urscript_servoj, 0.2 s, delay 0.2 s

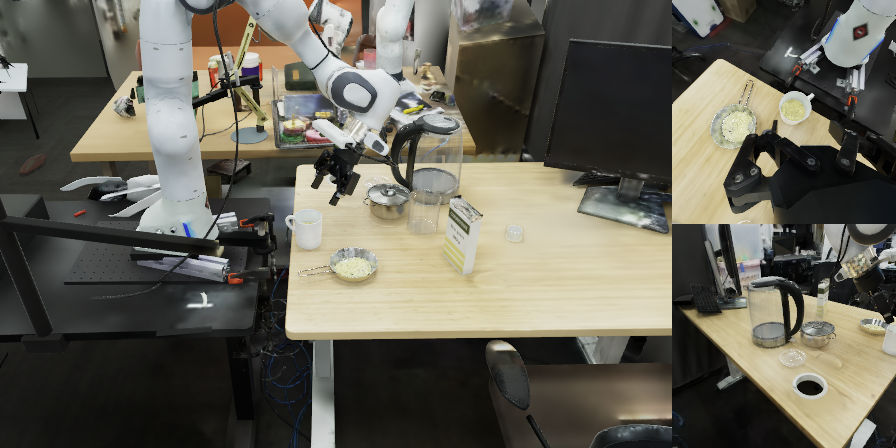R joints 17 6 -11 -135 -12 109 -19, 357 -16 124, -50 -28 -82, -52 86 3, 88. Camera 371 -1252 899, 1 82 -57, 100 -2 0
servoj([0.2936, 0.1091, -0.1876, -2.3559, -0.2088, 1.8939, -0.3297])
rq_move(1)

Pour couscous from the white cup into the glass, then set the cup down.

servoj([0.2940, 0.1049, -0.1956, -2.3542, -0.2270, 1.8898, -0.3012])
rq_move(0)
